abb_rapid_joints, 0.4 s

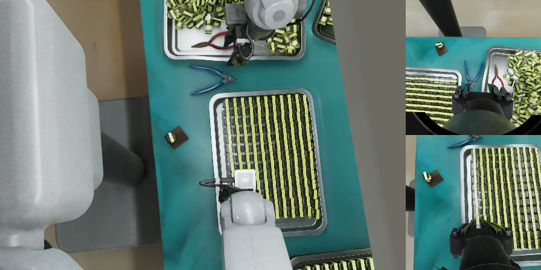R joints 44 63 -128 110 77 -17 -3, 339 -122 25, 1 21 -98, 100 -6 -1, 13. L joints 127 65 -54 -100 6 -33 31, 354 200 103, -26 0 -97, 0 100 0, 51. Camera 255 -144 1098, 2 15 -99, 99 -11 0
T_ROB_R: MoveAbsJ [44.1,63.5,-128.0,110.2,77.5,-16.8,-2.9], vmax, fine, tool0;
T_ROB_R: g_MoveTo 12.8;
T_ROB_L: MoveAbsJ [127.2,65.0,-53.7,-100.4,5.9,-32.6,31.2], vmax, fine, tool0;
T_ROB_L: g_MoveTo 51.0;

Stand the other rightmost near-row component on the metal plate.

T_ROB_R: MoveAbsJ [43.7,63.6,-127.9,110.0,77.4,-16.6,-2.8], vmax, fine, tool0;
T_ROB_R: g_MoveTo 3.6;
T_ROB_L: g_MoveTo 52.1;
